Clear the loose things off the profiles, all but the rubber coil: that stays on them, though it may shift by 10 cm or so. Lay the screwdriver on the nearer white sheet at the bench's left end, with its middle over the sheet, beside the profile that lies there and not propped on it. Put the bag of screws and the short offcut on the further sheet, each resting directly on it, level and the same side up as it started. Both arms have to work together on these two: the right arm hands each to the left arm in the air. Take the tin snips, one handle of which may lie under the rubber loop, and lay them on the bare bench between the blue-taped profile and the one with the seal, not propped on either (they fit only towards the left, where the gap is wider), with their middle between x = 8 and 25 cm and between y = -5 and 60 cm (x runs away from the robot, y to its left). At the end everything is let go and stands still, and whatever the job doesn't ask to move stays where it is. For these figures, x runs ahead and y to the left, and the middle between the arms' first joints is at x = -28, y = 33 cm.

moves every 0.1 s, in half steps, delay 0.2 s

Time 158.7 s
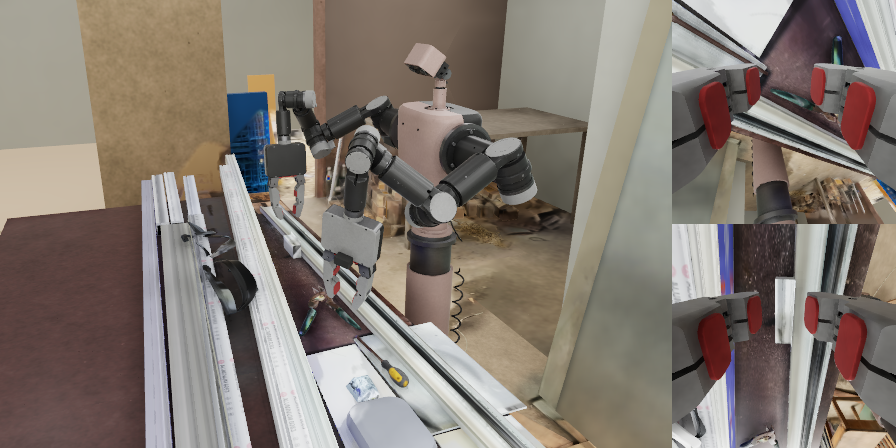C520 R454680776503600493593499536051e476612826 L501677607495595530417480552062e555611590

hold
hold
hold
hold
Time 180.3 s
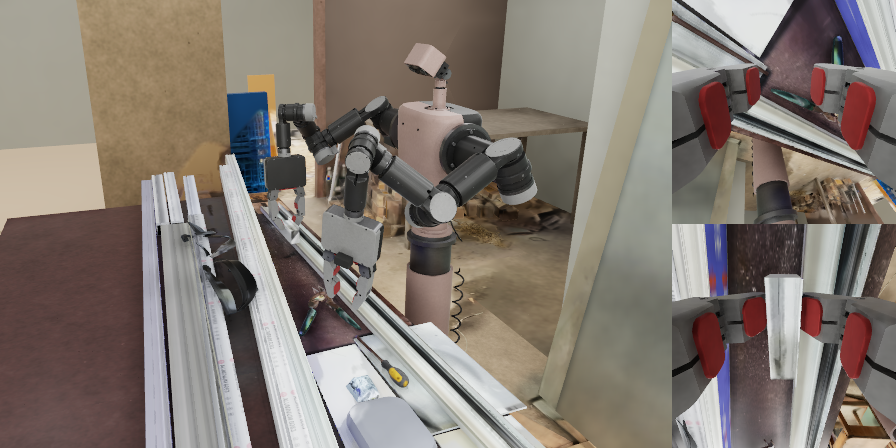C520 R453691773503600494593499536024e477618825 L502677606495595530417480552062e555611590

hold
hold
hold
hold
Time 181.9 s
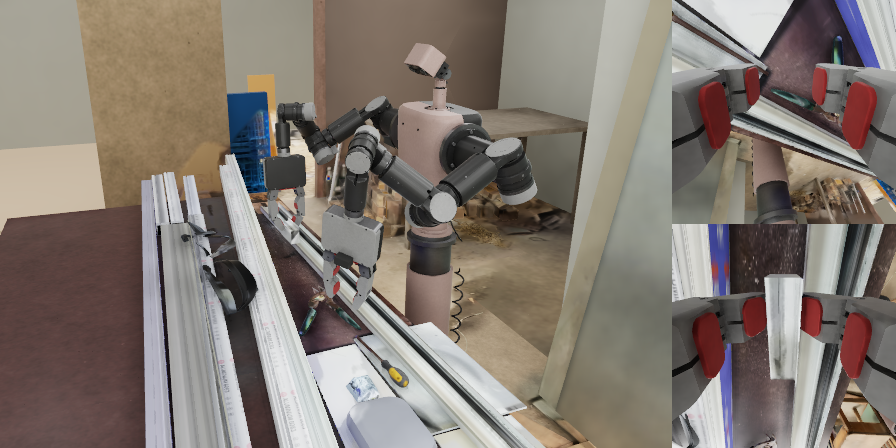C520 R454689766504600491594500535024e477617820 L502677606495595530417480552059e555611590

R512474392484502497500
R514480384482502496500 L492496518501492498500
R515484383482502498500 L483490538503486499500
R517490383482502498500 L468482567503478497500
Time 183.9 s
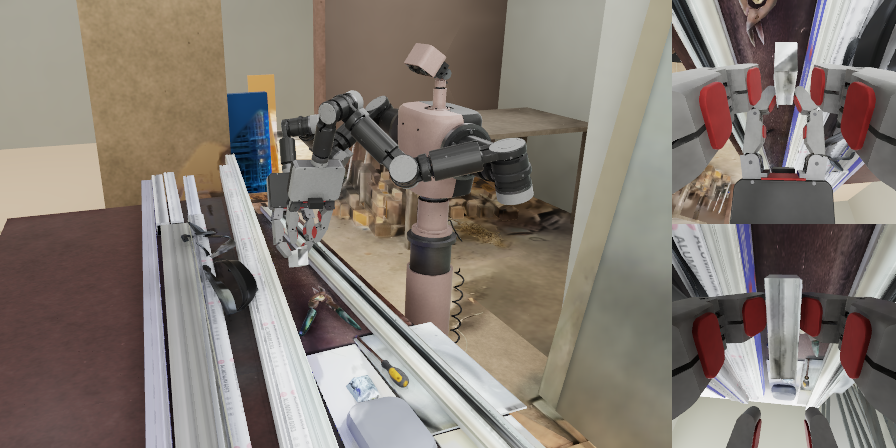C520 R465683687509586450595507529024e485618787 L473661670483594530404492473054e540598629

hold
hold
hold
hold
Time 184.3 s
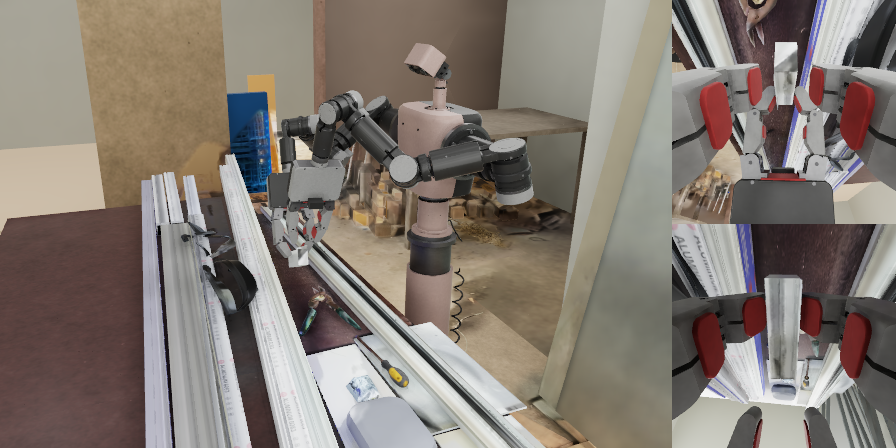C520 R465683687509586450595507529024e485618787 L473661670483594530404492473058e540598629

hold
hold
hold
hold
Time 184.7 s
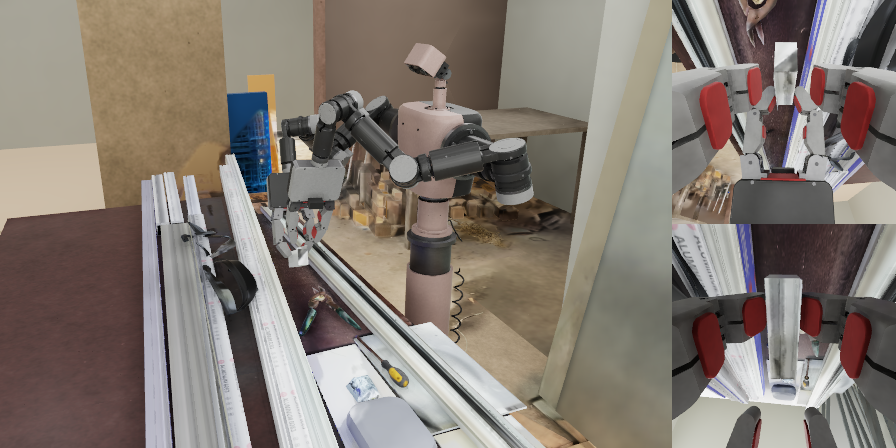C520 R465683687509586450595507529024e485618787 L473661670483594530404492473054e540598629

hold
hold
hold
hold
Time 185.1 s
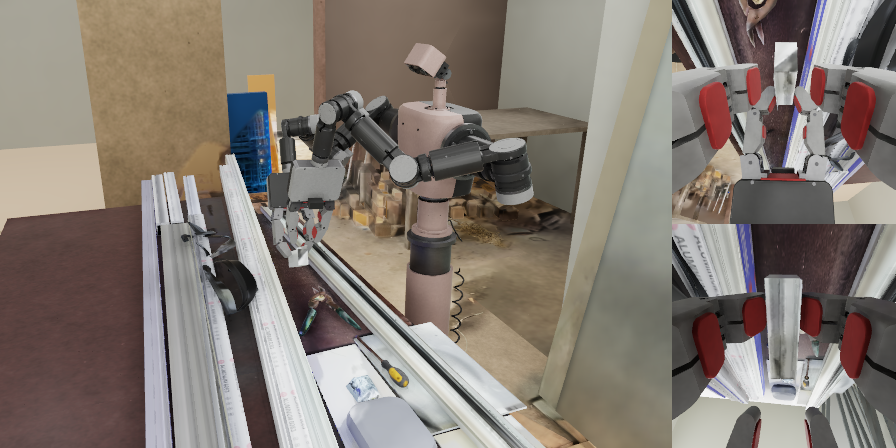C520 R465683687509586450595507529024e485618787 L473661670483594530404492473057e540598629

hold
hold
hold
hold
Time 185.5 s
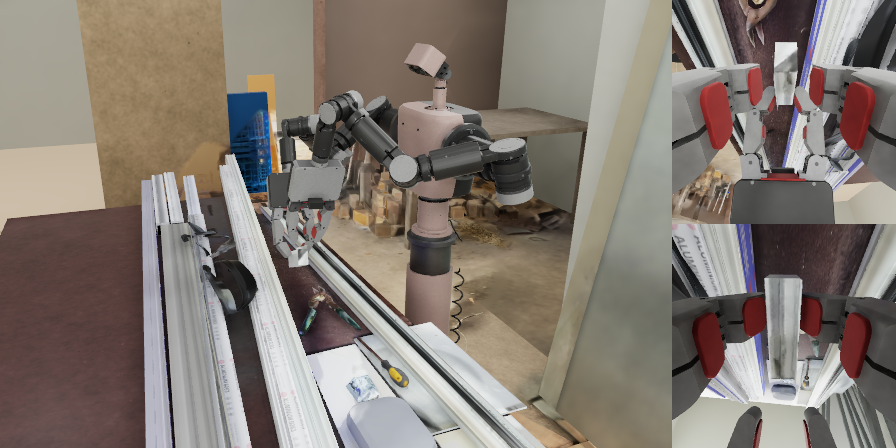C520 R465683687509586450595507529024e485618787 L473661670483594530404492473056e540598629

hold
hold
hold
hold
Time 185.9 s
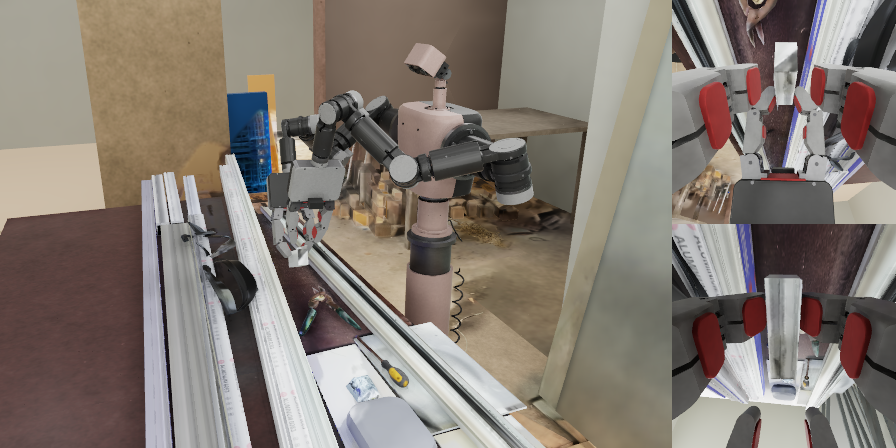C520 R465683687509586450595507529024e485618787 L473661670483594530404492473056e540598629

hold
hold
hold
hold
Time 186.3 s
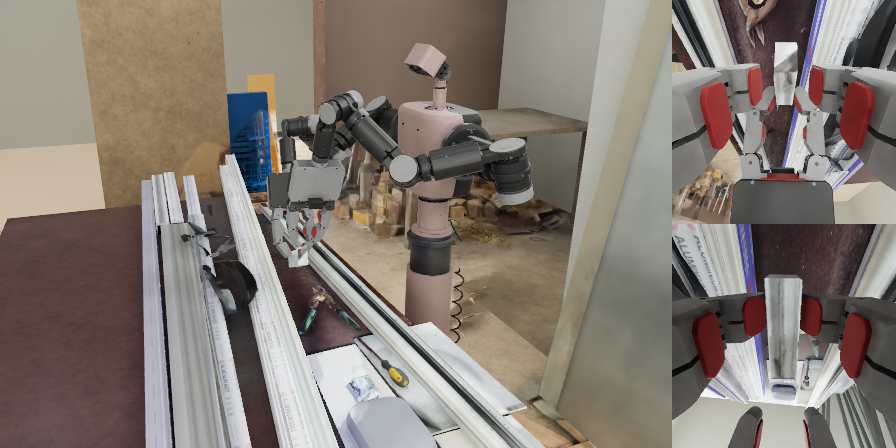C520 R465683687509586450595507529024e485618787 L473661670483594530404492473058e540598629

hold
hold
hold
hold
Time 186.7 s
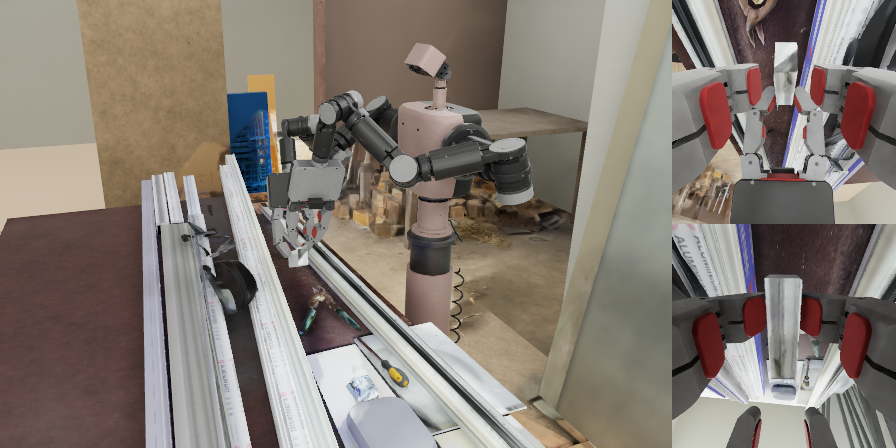C520 R465683687509586450595507529024e485618787 L473661670483594530404492473054e540598629

hold
hold
hold
hold
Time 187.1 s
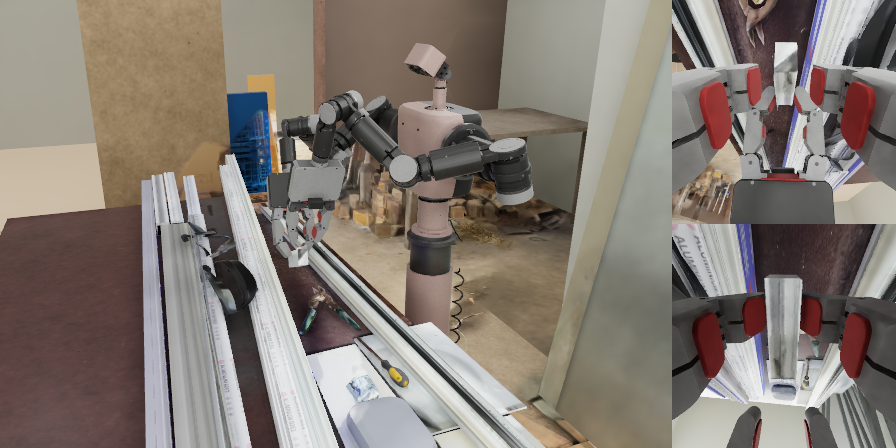C520 R465683687509586450595507529024e485618787 L473661670483594530404492473057e540598629

hold
hold
hold
hold
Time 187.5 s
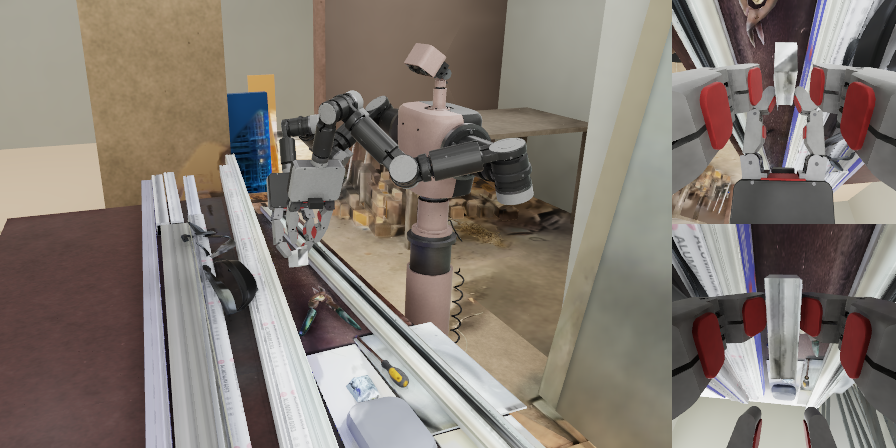C520 R465683687509586450595507529024e485618787 L473661670483594530404492473057e540598629

hold
hold
hold
hold
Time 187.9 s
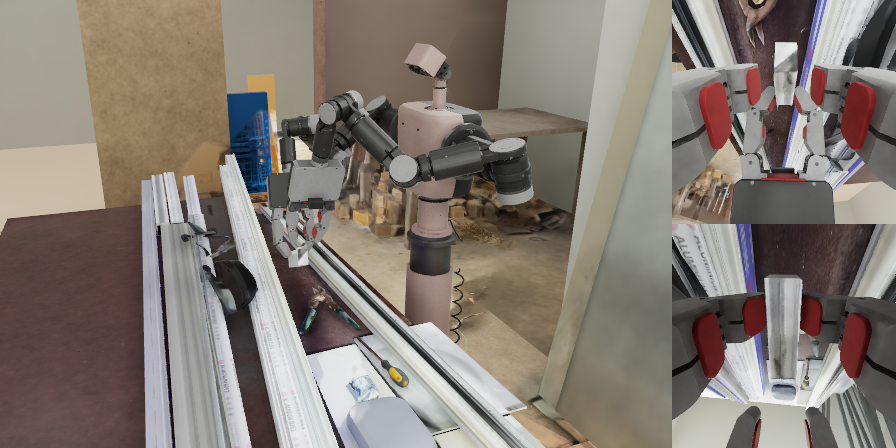C520 R465683687509586450595507529024e485618787 L473661670483594530404492473055e540598629

hold
hold
hold
hold
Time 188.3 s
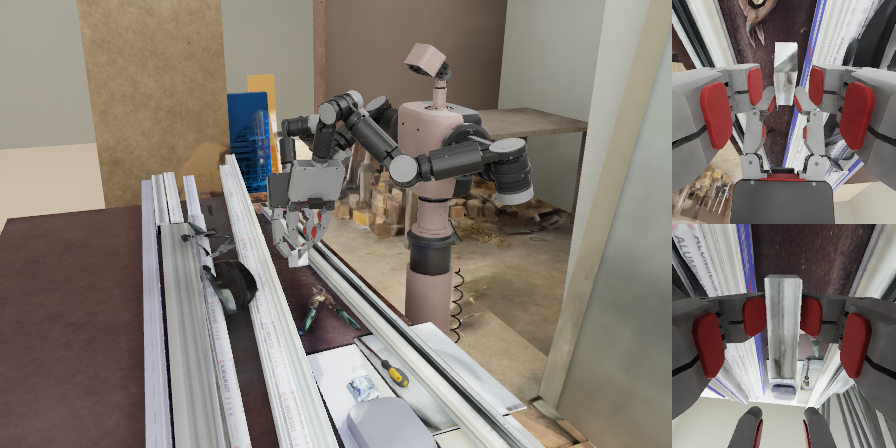C520 R465683687509586450595507529024e485618787 L473661670483594530404492473058e540598629

hold
L498514506
L494530511
L494540513
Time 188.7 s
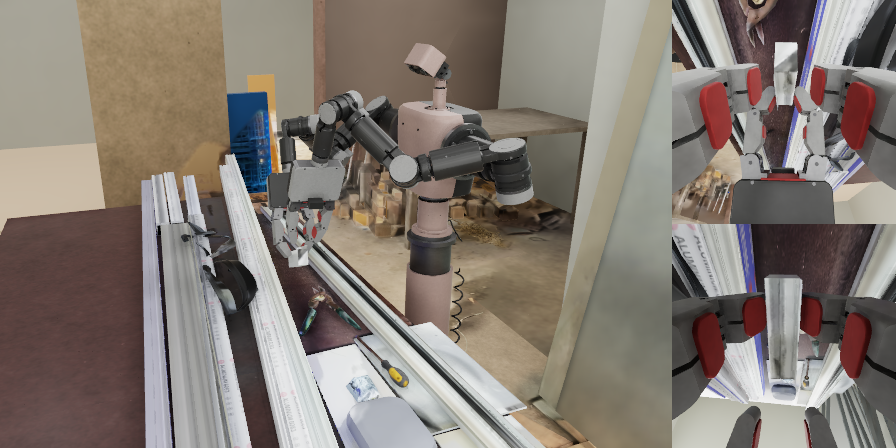C520 R465683687509586450595507529024e485618787 L473661670483594530404492472055e539599629

L493542514
L495544515e499516496
L495544515501502498500e500514494
L495542509
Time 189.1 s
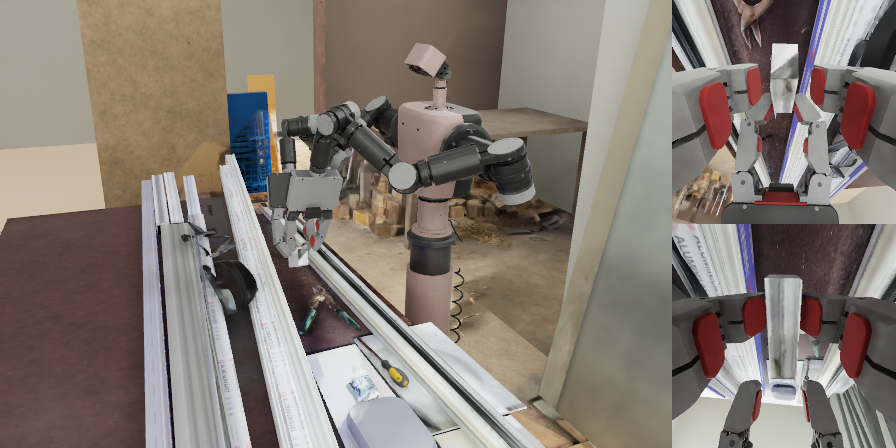C520 R465683687509586450595507529024e485618787 L471670674483594531404492472057e539604629

L495536509
L498520506500500500479
L501506503500500500481
L499500502500500500489
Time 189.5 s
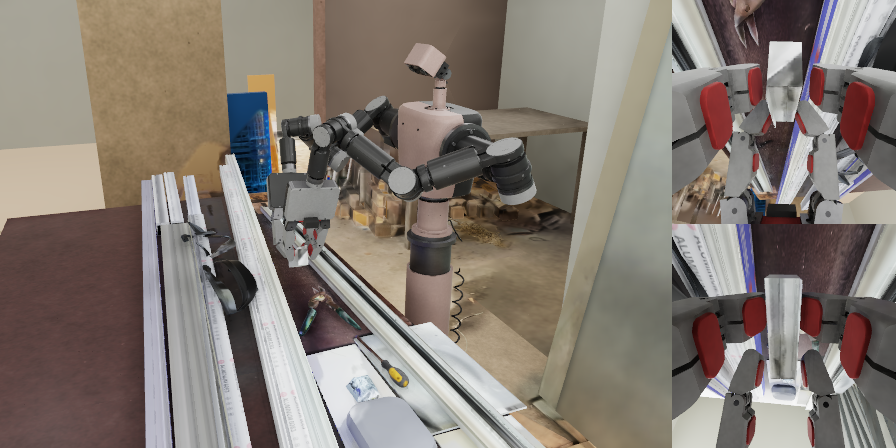C520 R465683687509586450595507529023e485618787 L470677675484594530404493472033e540607629

L500500500500500500490e499492489
Le499492489
hold
hold
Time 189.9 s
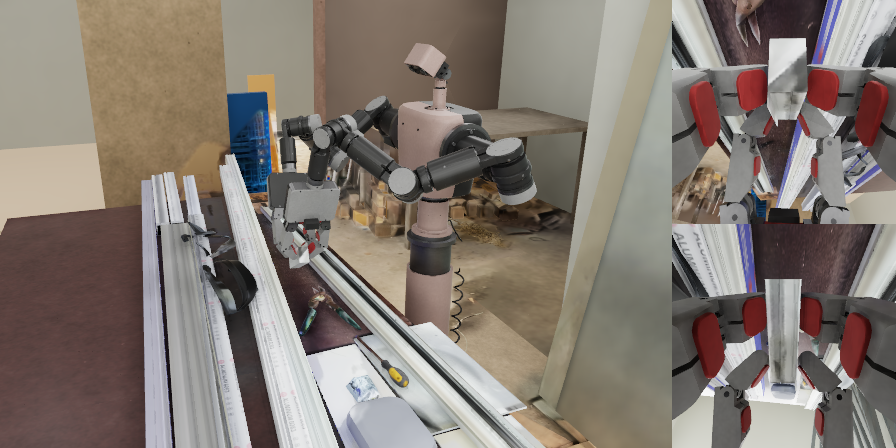C520 R465682687509586450595508530024e485618787 L470678676484594531404493473024e540607629

hold
hold
hold
hold
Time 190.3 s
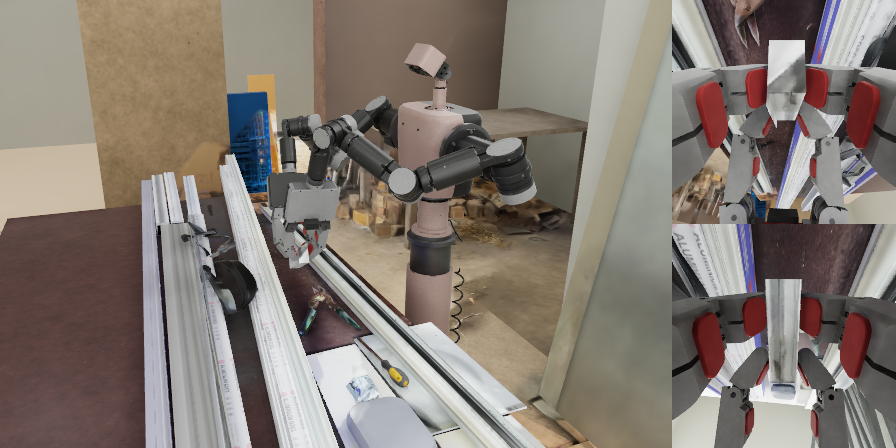C520 R465682687509586450595508530024e485618787 L470678675484594531404493473023e540607628

hold
R500500500498500499518
R499498502498500499518
R499498502500500500521
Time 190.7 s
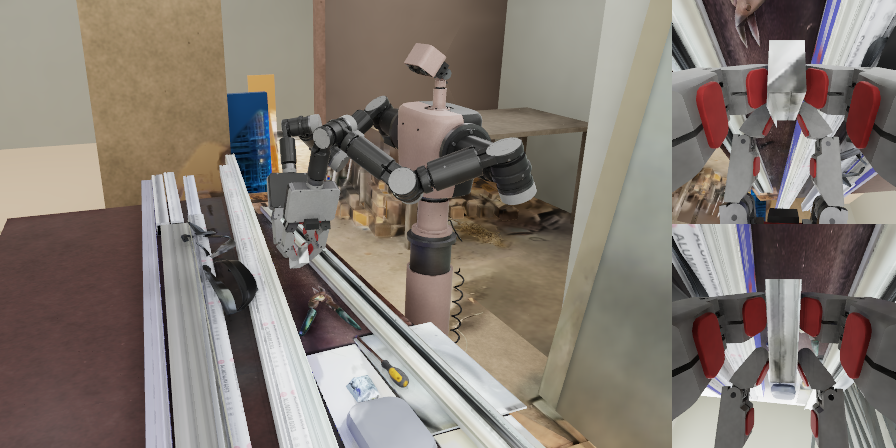C520 R465683687509586450595507530035e485618787 L470678675484594531404493473023e540607628

R500498500500500500515
R499482510500500500505
R497464520
R491438539
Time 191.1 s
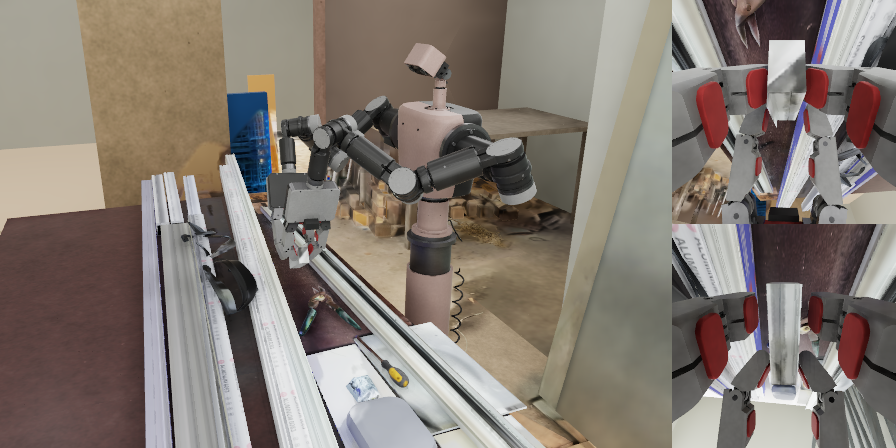C520 R465682689509586450595507530054e484618789 L470678675484594531404493473023e540607628

R489420556
R485436581506502506500 L505502485502496501500
R483460604513502511500 L511506468506494502500
R481484616517500512500 L519508445509490505500e522568436
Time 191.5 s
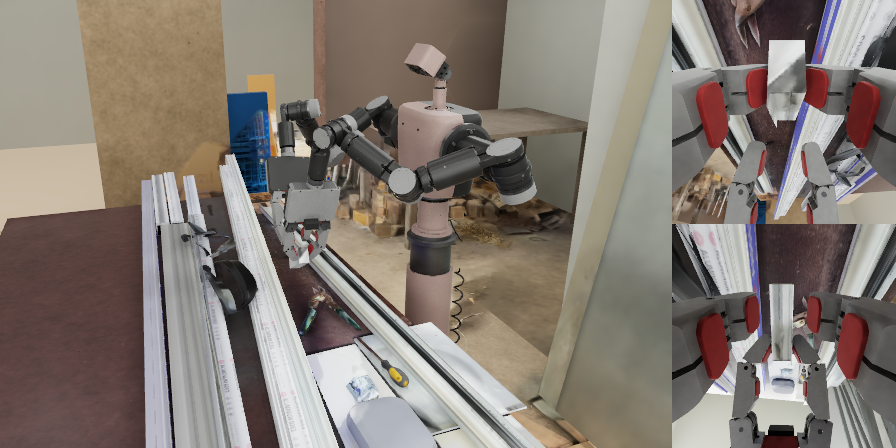C520 R463668700507587452595508529057e481614794 L470677675483594531404492472023e541610625

R480498618519500513500 L525510426513486506500
R482504619519500513500 L533516404514484507500
R482504619519500513500 L536518390516480508500
R485504611519502513500 L538518384518478508500e571588446
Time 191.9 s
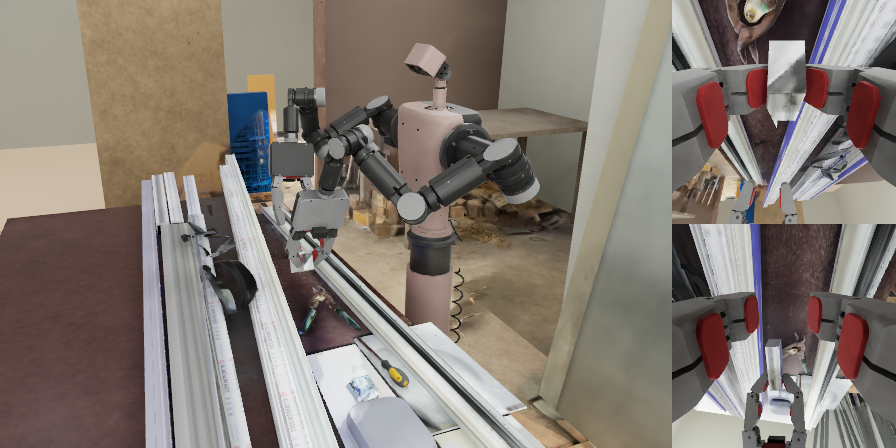C520 R460667725499593464594513531056e478612803 L475679659476590537408490463023e547624613

R486502603517502512500 L540518383518478508500e576578458
R488502576512500508500 L540516385520476509500
R493502552509500505500e499508515 L541516381518476508500
R498502525e501508503 L541516381518478508500
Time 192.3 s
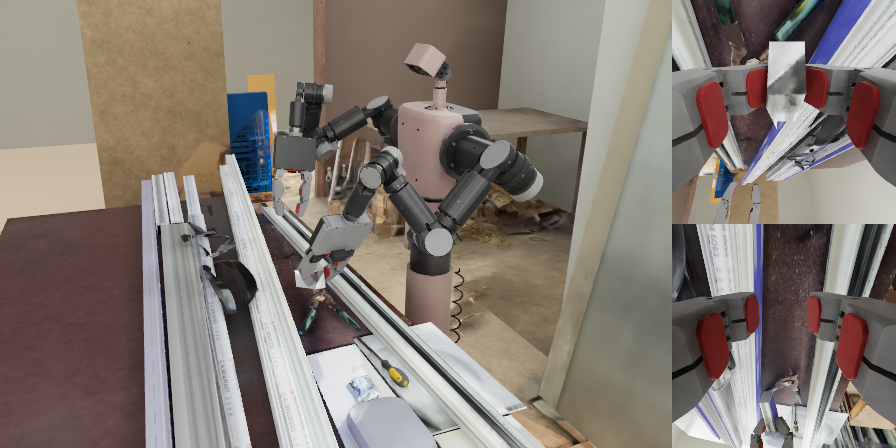C520 R457667746491597475594516531055e476612811 L483682635464582544415491447023e562639601

R501500504 L538516382518478510500
L538514382518478510500
L541516381518476508500
L538516388518478508500
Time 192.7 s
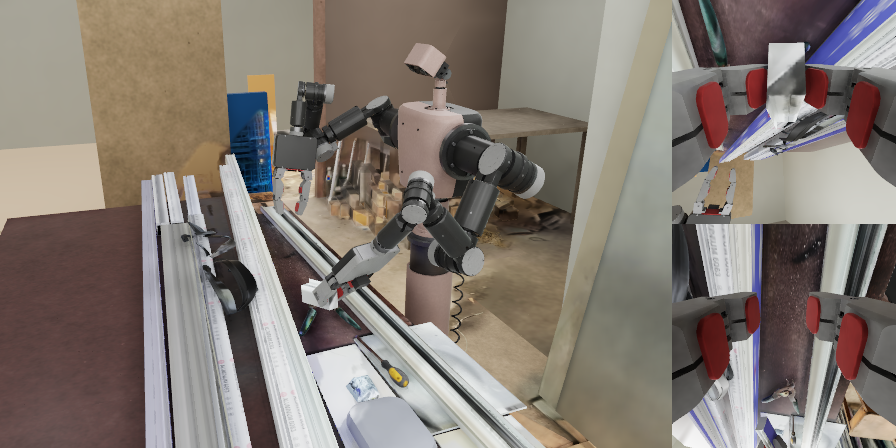C520 R457668749491597478593516532057e476612812 L491685611451573548425493434023e579646593

L536516396516480508500
L528520419511484506500
L522524436508490503500
L516534453506494502500
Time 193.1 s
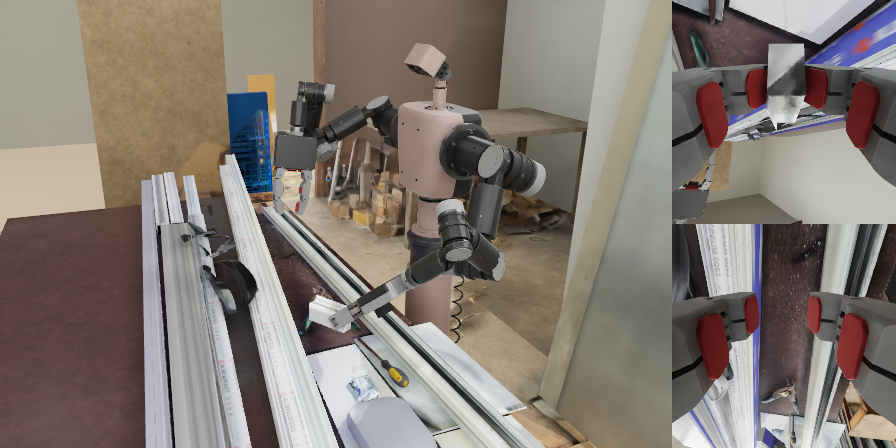C520 R457668749491597478593516532056e476612812 L498688589440564548435496424023e589647588

L514538460504496501500
L512544470
L511546474
L507540481
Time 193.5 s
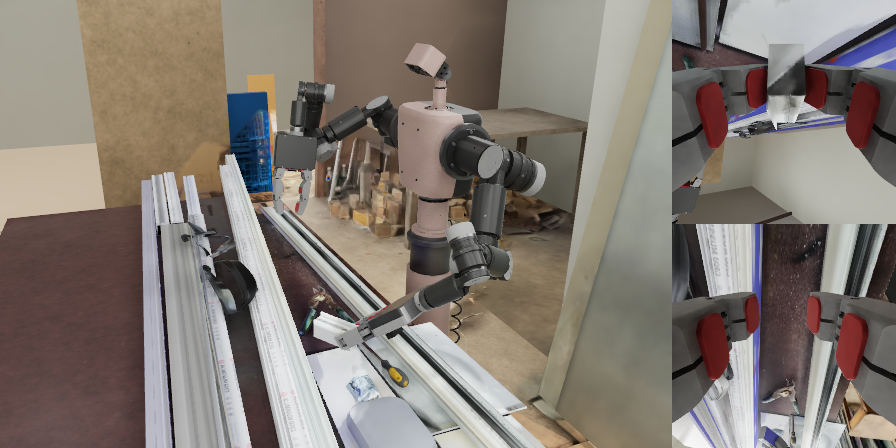C520 R457668749491597478593516532055e476612812 L501696581438562548437498422023e592645585

L505534487
L503528492
L503524499
L502512501500500500513
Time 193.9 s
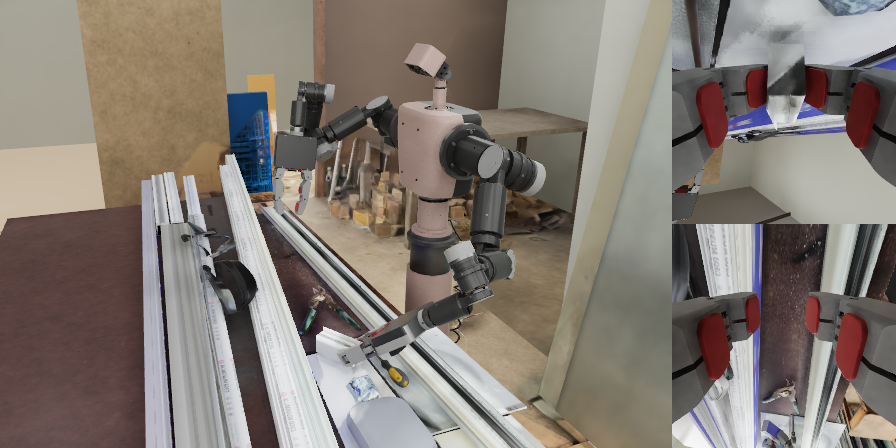C520 R457668749491597478593516532057e476612812 L502704578438562548437498422023e593644583

L500502500500500500513
L500500500500500500516
L502500501500500500513
L501500498500500500514
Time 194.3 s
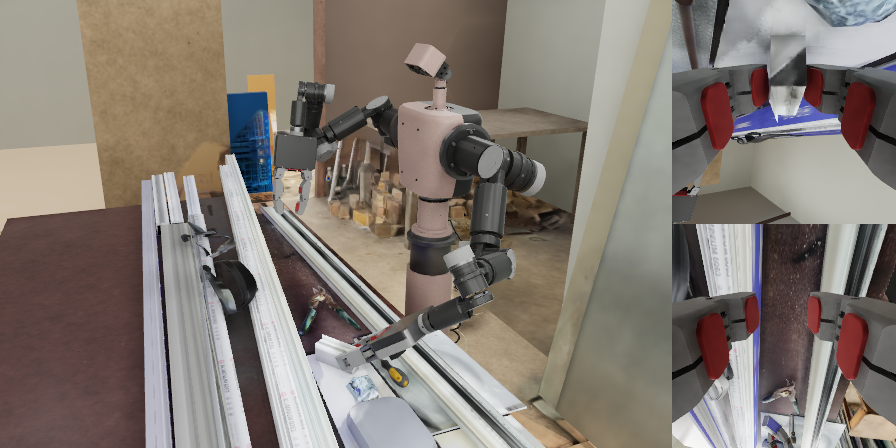C520 R457668749491597478593516532057e476612812 L502705578438562548437498422039e593644583

L501500498500500500509
hold
hold
hold
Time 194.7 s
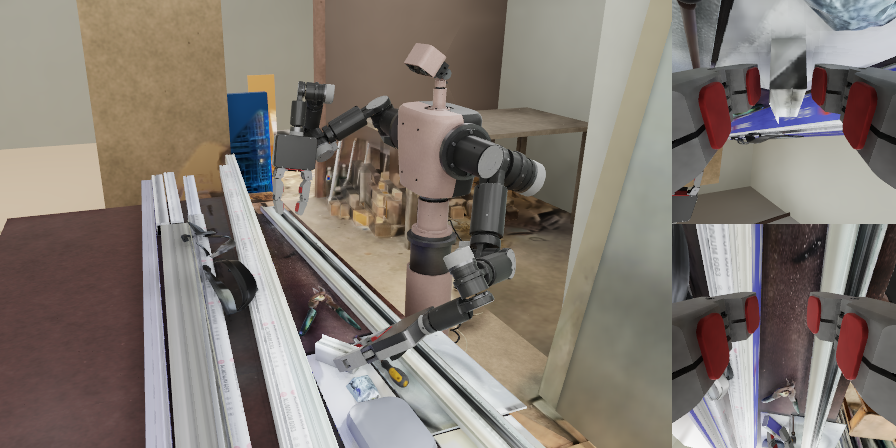C520 R457668749491597478593516532055e476612812 L502705578438562548437498422055e593644583

hold
hold
hold
hold
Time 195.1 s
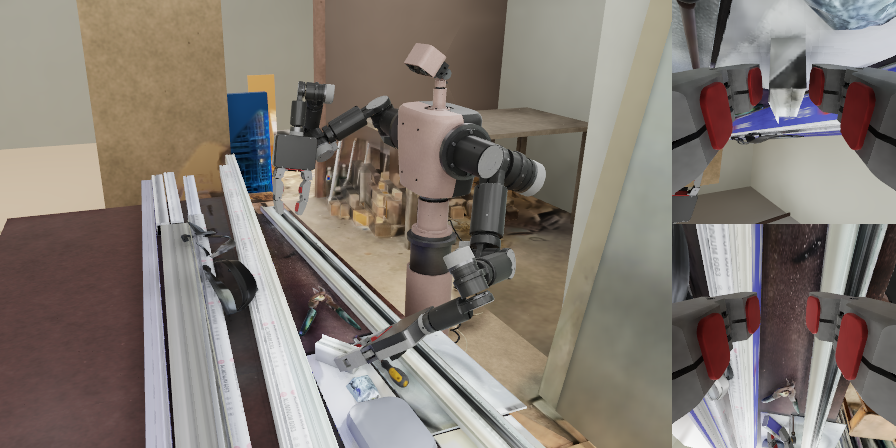C520 R457668749491597478593516532057e476612812 L502705578438562548437498422057e593644583

hold
hold
hold
hold
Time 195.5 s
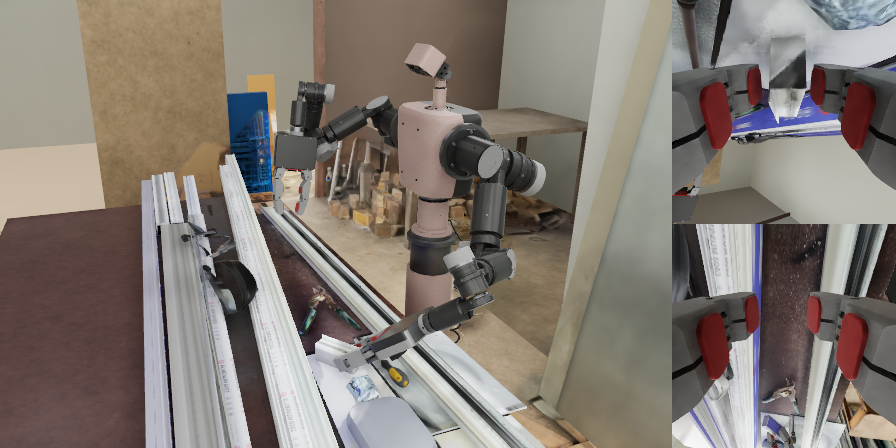C520 R457668749491597478593516532057e476612812 L502705578438562548437498422054e593644583

hold
hold
hold
hold
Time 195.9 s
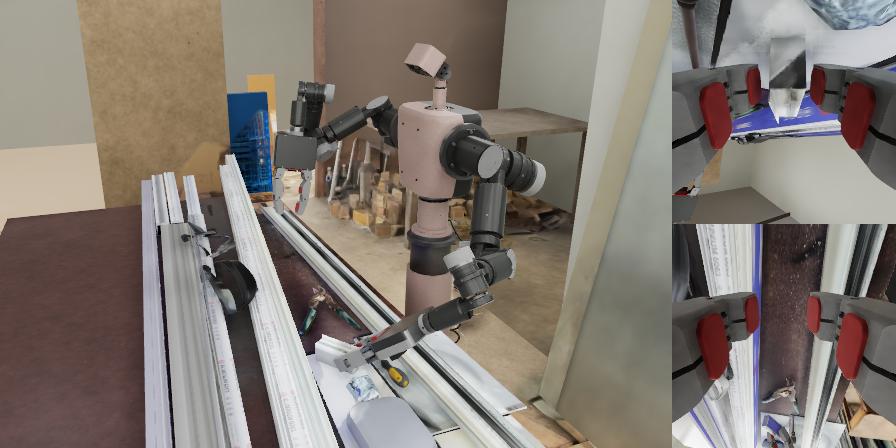C520 R457668749491597478593516532055e476612812 L502705578438562548437498422057e593644583

hold
L508486494
L517474489
L519464483
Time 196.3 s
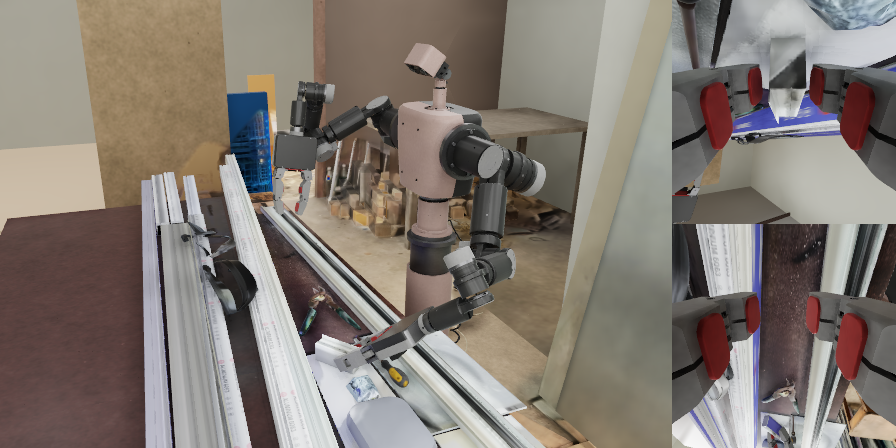C520 R457668749491597478593516532056e476612812 L503704578438562549437498422057e594644583

L521458482
L519442481
L519430483500498500500
L519420483
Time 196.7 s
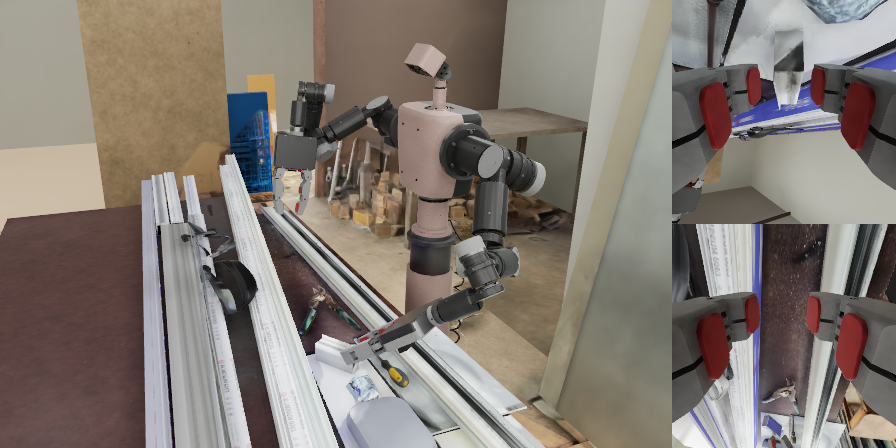C520 R457668749491597478593516532057e476612812 L508695575438562549437499422055e595641580

L519414483
L513432486
L508452490
L504476495
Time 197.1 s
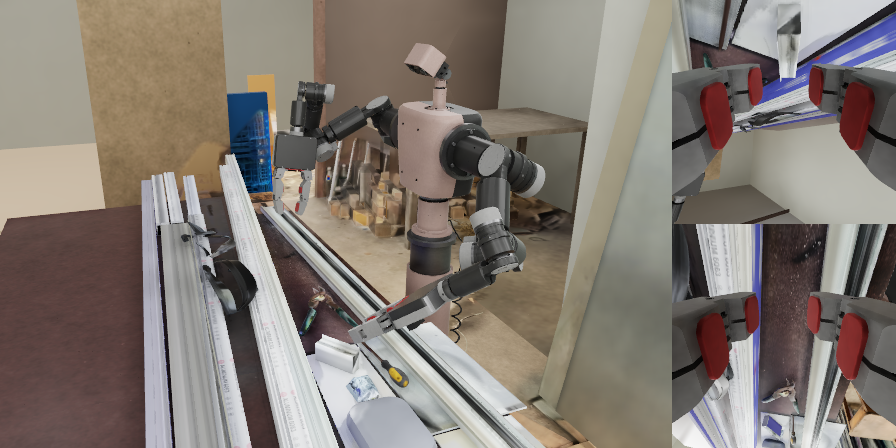C520 R457668749491597478593516532056e476612812 L511679571438562548438498422058e596636576

L501494498
hold
hold
hold
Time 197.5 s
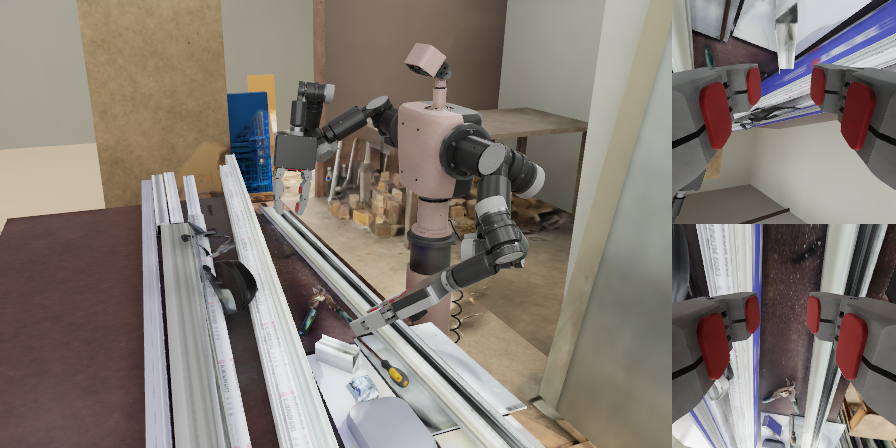C520 R457668749491597478593516532056e476612812 L512676571438562548438498422054e596634575

hold
hold
hold
hold
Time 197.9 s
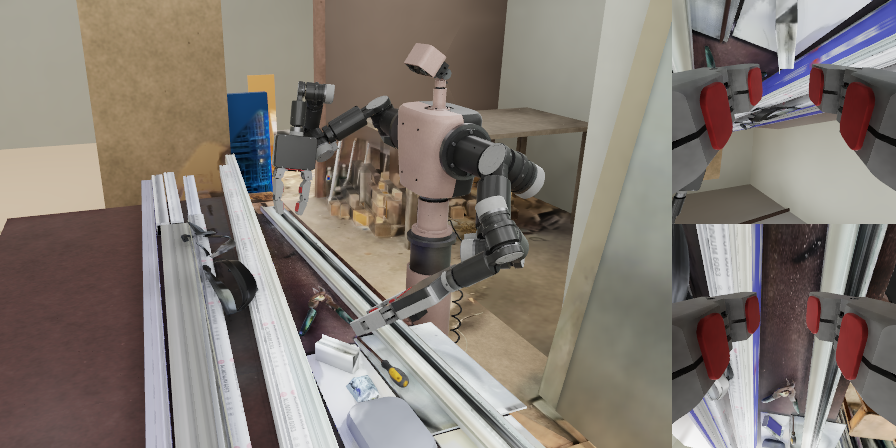C520 R457668749491597478593516532057e476612812 L512676571438562548438498422057e596634575

hold
hold
hold
hold
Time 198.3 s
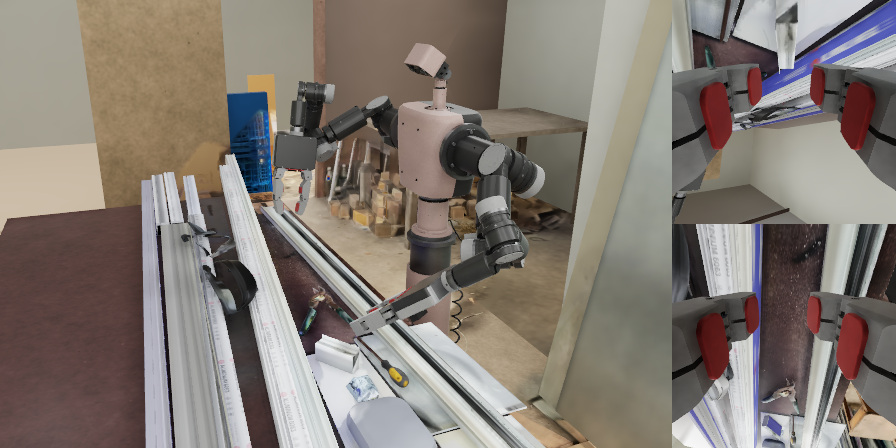C520 R457668749491597478593516532056e476612812 L512676571438562548438498422054e596634575

hold
hold
hold
hold
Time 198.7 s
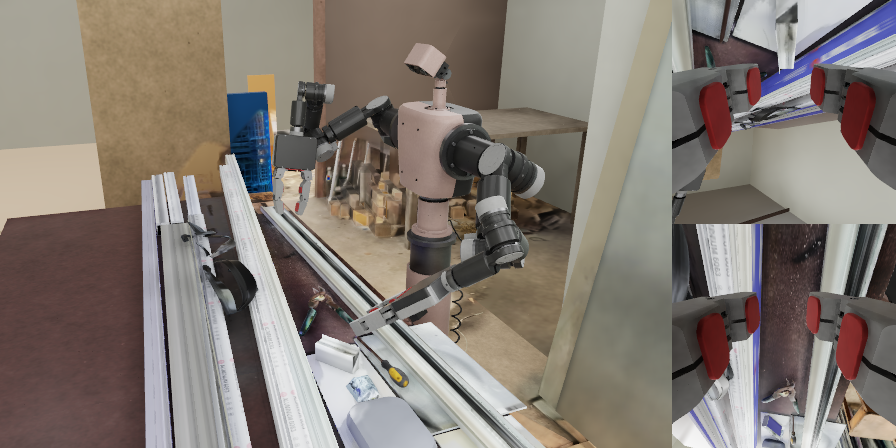C520 R457668749491597478593516532056e476612812 L512676571438562548438498422057e596634575

hold
hold
hold
hold
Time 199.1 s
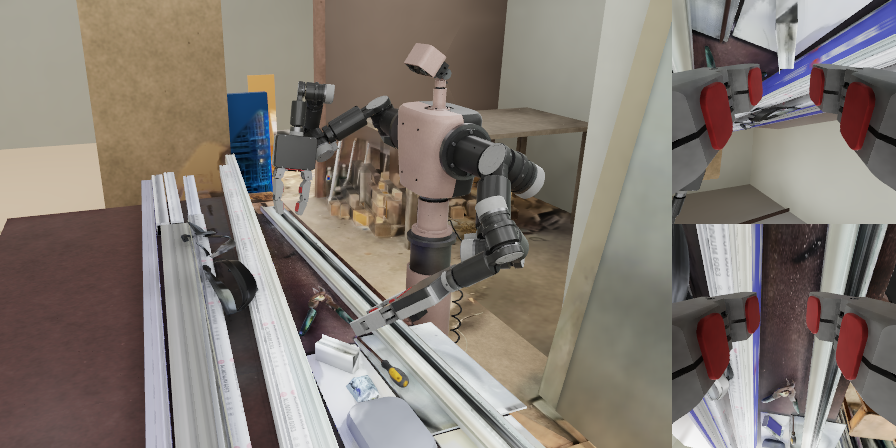C520 R457668749491597478593516532057e476612812 L512676571438562548438498422056e596634575

hold
hold
hold
hold
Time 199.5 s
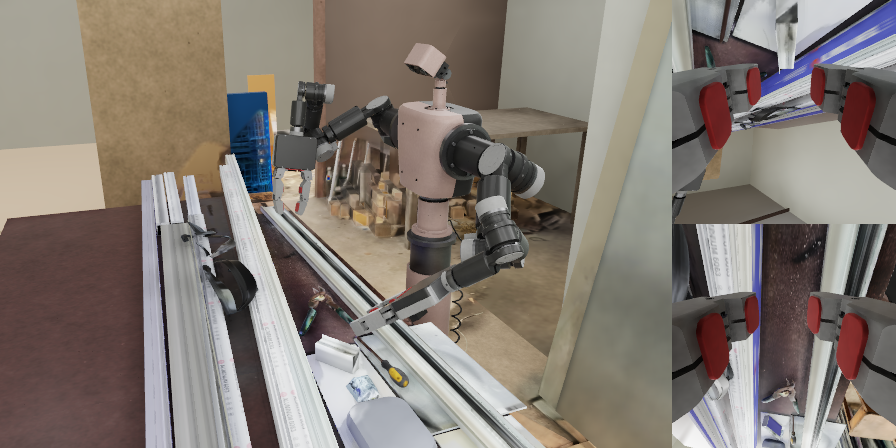C520 R457668749491597478593516532056e476612812 L512676571438562548438498422055e596634575

hold
hold
hold
hold
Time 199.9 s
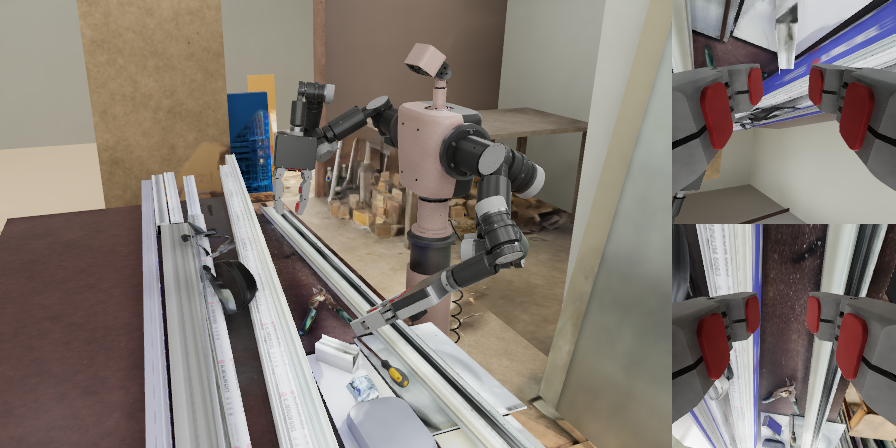C520 R457668749491597478593516532056e476612812 L512676571438562548438498422058e596634575

hold
hold
hold
hold
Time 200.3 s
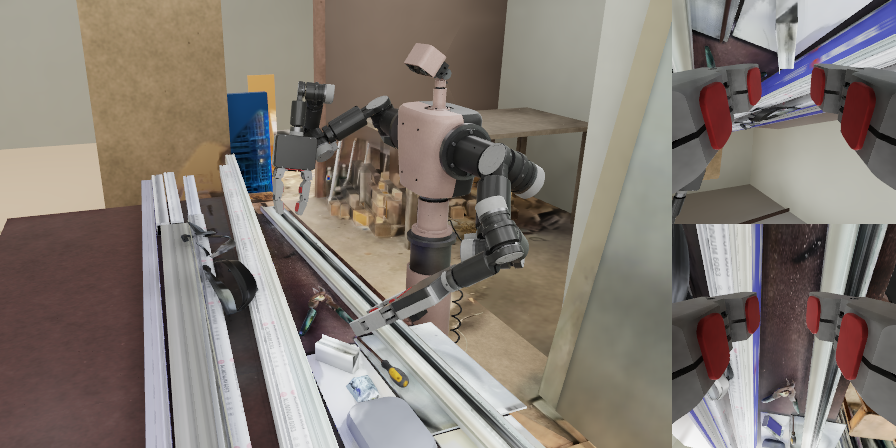C520 R457668749491597478593516532057e476612812 L512676571438562548438498422054e596634575

hold
hold
hold
hold
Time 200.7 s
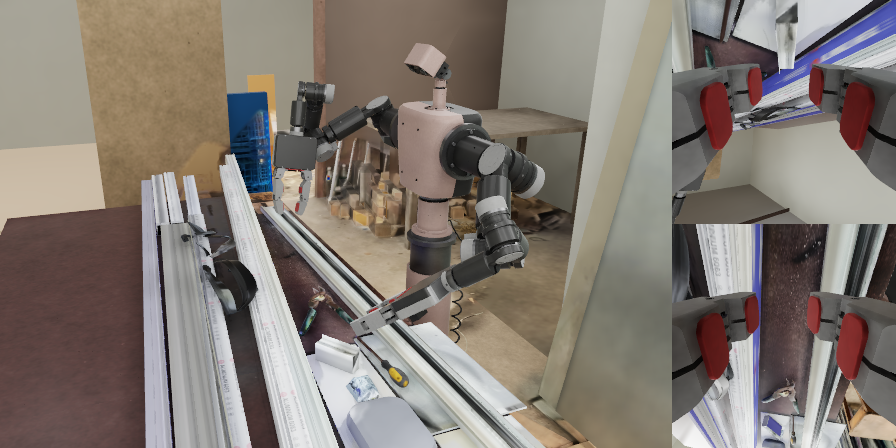C520 R457668749491597478593516532056e476612812 L512676571438562548438498422057e596634575

hold
hold
hold
hold
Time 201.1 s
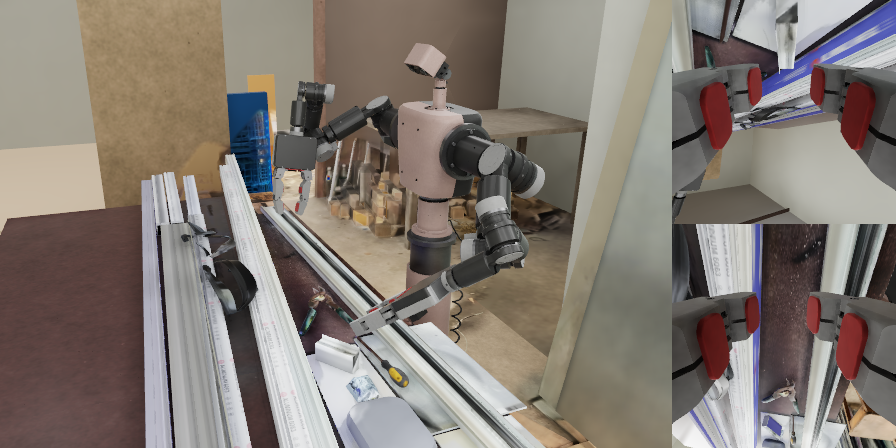C520 R457668749491597478593516532055e476612812 L512676571438562548438498422054e596634575

hold
hold
hold
hold
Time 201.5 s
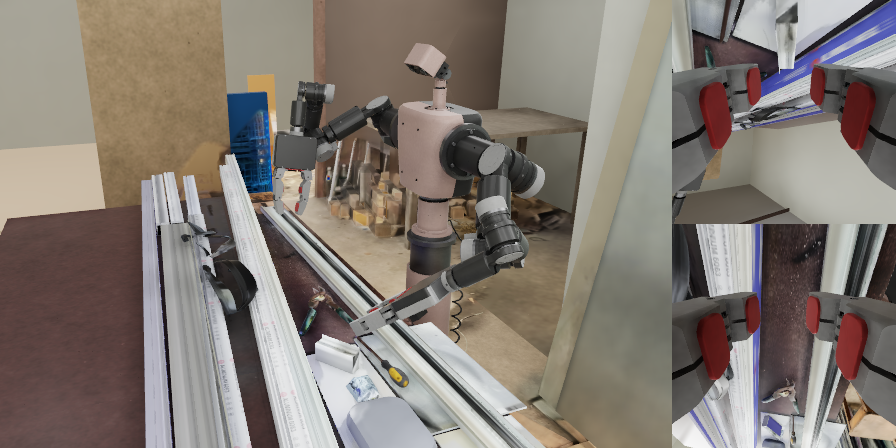C520 R457668749491597478593516532057e476612812 L512676571438562548438498422056e596634575

hold
hold
hold
hold
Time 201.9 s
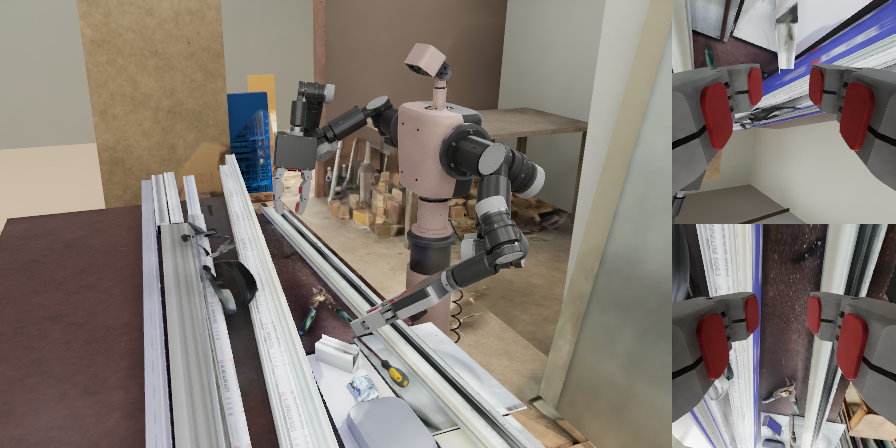C520 R457668749491597478593516532056e476612812 L512676571438562548438498422057e596634575

hold
hold
hold
hold
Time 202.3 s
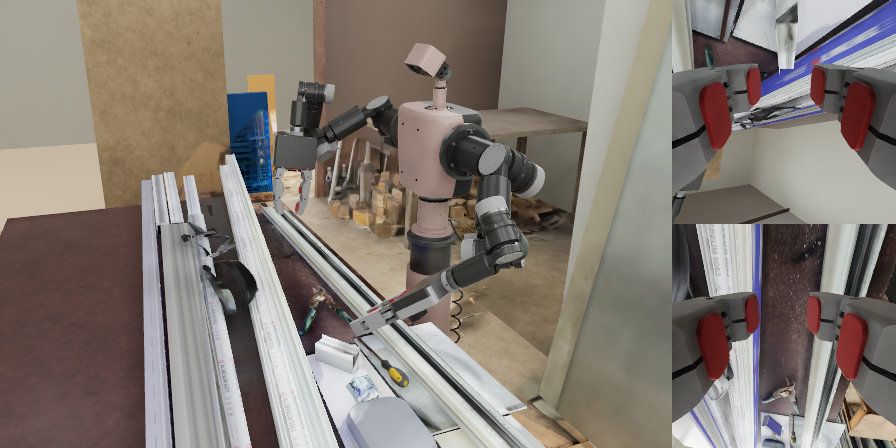C520 R457668749491597478593516532055e476612812 L512676571438562548438498422054e596634575

hold
hold
hold
hold
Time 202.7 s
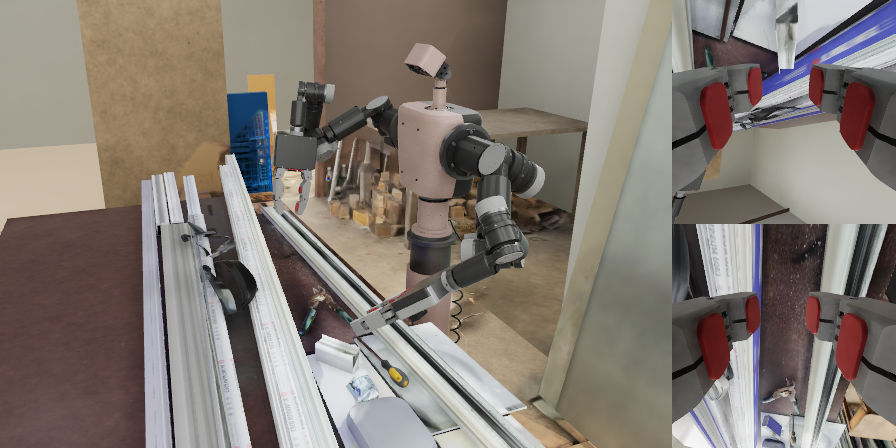C520 R457668749491597478593516532056e476612812 L512676571438562548438498422056e596634575

hold
hold
hold
hold
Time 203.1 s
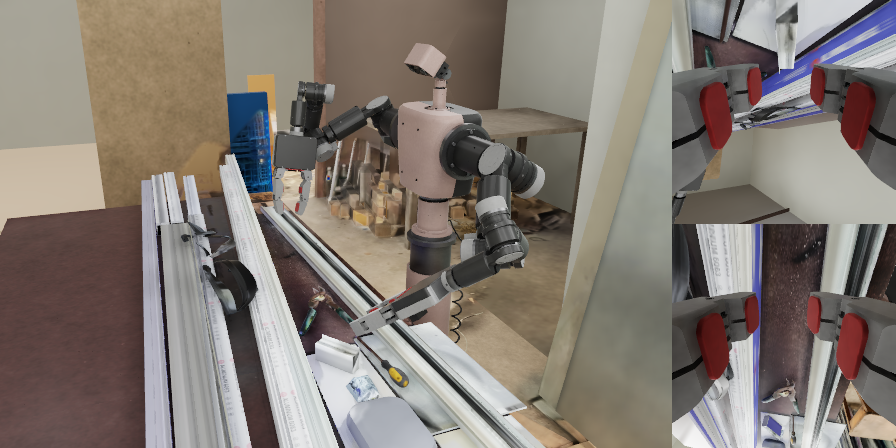C520 R457668749491597478593516532057e476612812 L512676571438562548438498422054e596634575

hold
hold
hold
hold
